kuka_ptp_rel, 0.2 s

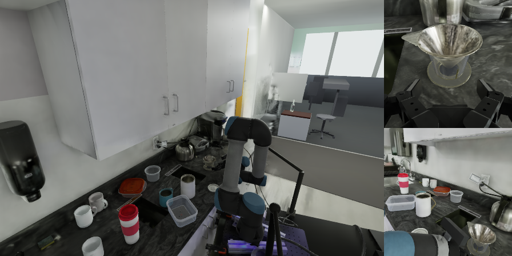R joints -260 -69 143 -194 -37 -55, 399 -353 38, 84 -15 -52, -18 -98 0, 85. Camera -174 846 866, 52 -78 -35, -83 -56 0

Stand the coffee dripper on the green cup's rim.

PTP_REL {A1 2.76, A2 2.04, A3 -2.66, A4 -2.16, A5 -1.58, A6 3.59}
GRIP(84.6)
